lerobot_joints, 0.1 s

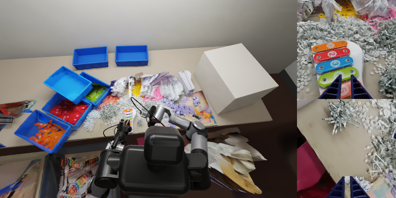R joints -62 -27 56 -93 -57 84 -89, 366 13 94, 10 25 -96, 93 -36 0, 10. L joints 19 20 -12 -110 13 10 85, 387 208 72, 92 -20 -35, -18 -98 8, 15. Camera -49 38 1284, 48 0 -88, 4 -100 2
{"right_j1.pos": -62.3, "right_j2.pos": -27.2, "right_j3.pos": 55.5, "right_j4.pos": -93.1, "right_j5.pos": -56.6, "right_j6.pos": 84.0, "right_j7.pos": -88.6, "right_grip.pos": 9, "left_j1.pos": 19.4, "left_j2.pos": 19.6, "left_j3.pos": -12.1, "left_j4.pos": -110.2, "left_j5.pos": 13.3, "left_j6.pos": 10.2, "left_j7.pos": 84.9, "left_grip.pos": 15}

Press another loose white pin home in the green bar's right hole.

{"right_j1.pos": -60.9, "right_j2.pos": -28.4, "right_j3.pos": 55.6, "right_j4.pos": -97.1, "right_j5.pos": -55.8, "right_j6.pos": 79.9, "right_j7.pos": -86.5, "right_grip.pos": 0, "left_j1.pos": 20.0, "left_j2.pos": 22.1, "left_j3.pos": -7.9, "left_j4.pos": -117.3, "left_j5.pos": 19.0, "left_j6.pos": 20.8, "left_j7.pos": 79.7, "left_grip.pos": 18}
